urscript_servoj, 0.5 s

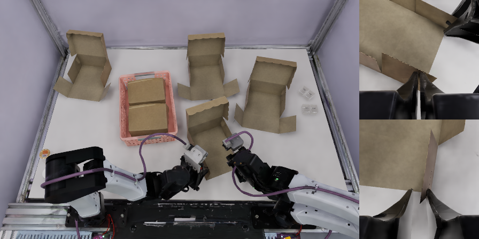R joints 54 48 16 -16 23 10, 172 -169 41, 68 27 -69, 51 -84 17, 17. L joints -77 92 26 43 -26 -22, 146 -55 65, 61 -71 -36, -69 -69 20, 2. Camera -175 11 956, 50 2 -87, 1 -100 -2
servoj([0.9434, 0.8295, 0.2717, -0.2817, 0.4052, 0.1770]) # right
rq_move(204) # right
servoj([-1.3456, 1.5999, 0.4499, 0.7462, -0.4563, -0.3902]) # left
rq_move(249) # left

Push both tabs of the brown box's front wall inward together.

servoj([1.1135, 1.0122, 0.3299, -0.2596, 0.7433, 0.2949]) # right
servoj([-1.3063, 1.5087, 0.4125, 0.6868, -0.3840, -0.3383]) # left
rq_move(127) # left
